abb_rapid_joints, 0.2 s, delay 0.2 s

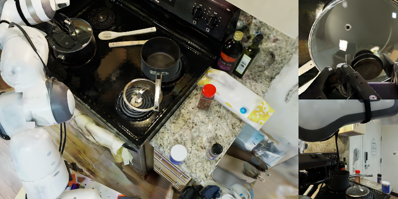R joints 32 32 3 -73 -9 114 45, 644 402 134, 19 -2 -98, 11 99 1, 53. Camera 77 -267 1003, 40 19 -89, 40 -92 -1
MoveAbsJ [32.3,32.2,2.6,-73.4,-9.4,114.4,45.1], vmax, fine, tool0;
g_MoveTo 53.5;

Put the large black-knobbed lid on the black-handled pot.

MoveAbsJ [32.2,32.4,2.6,-73.2,-9.3,114.2,44.8], vmax, fine, tool0;
g_MoveTo 19.8;
